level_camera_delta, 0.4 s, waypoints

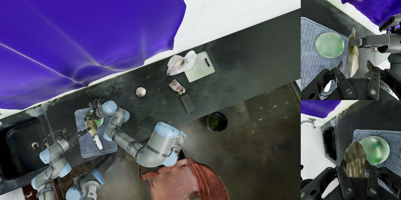R -447 1271 -8, -66 70 -26, 66 71 26, 59. L -447 1235 -79, 54 68 49, 66 -70 25, 74. Camera 1444, 0 99 11, 100 0 0

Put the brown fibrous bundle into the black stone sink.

R500500500500500500459 L516523514500500500460
